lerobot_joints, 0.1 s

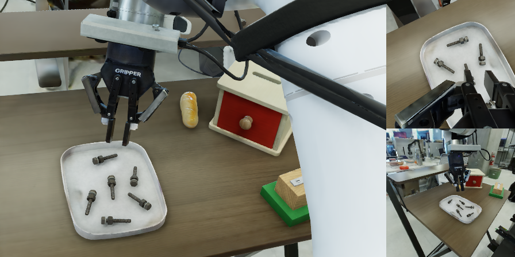R joints 18 46 -14 -83 20 100 15, 575 130 106, -49 14 -86, 30 95 -2, 23. Camera -97 213 690, 74 -22 -63, -17 -98 15
{"j1.pos": 18.2, "j2.pos": 46.5, "j3.pos": -13.7, "j4.pos": -83.0, "j5.pos": 20.2, "j6.pos": 99.7, "j7.pos": 15.1, "grip.pos": 26}

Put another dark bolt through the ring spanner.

{"j1.pos": 15.8, "j2.pos": 55.9, "j3.pos": -10.4, "j4.pos": -71.6, "j5.pos": 22.0, "j6.pos": 89.0, "j7.pos": 15.6, "grip.pos": 25}
